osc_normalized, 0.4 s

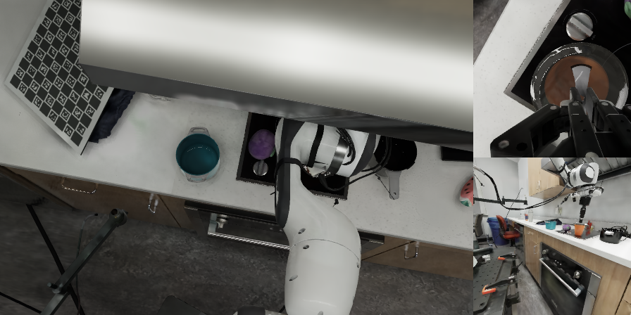R 676 93 108, -5 2 -100, 63 78 -1, 12. Camera 260 120 1269, 26 13 -96, 46 -89 0

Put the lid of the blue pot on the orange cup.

[-0.003, 0.001, -0.032, 0.000, 0.000, 0.000, 1.00]
